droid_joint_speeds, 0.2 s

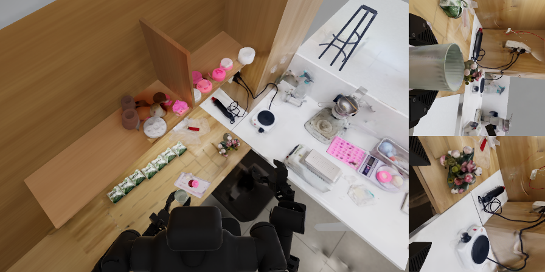R joints 27 -11 -35 -155 -6 67 43, 383 -339 154, 80 23 -56, 28 -96 1, 108. L joints 53 41 -17 -129 11 -19 2, 237 67 100, 79 -60 -16, -59 -80 9, 59. Camera 64 -39 1214, 41 0 -91, -2 -100 -1

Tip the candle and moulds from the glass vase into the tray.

[0.00, 0.00, 0.00, 0.00, 0.00, 0.00, 0.00, 0.00, 0.05, -0.02, 0.05, 0.35, -0.20, -0.36, 0.03, 0.83]
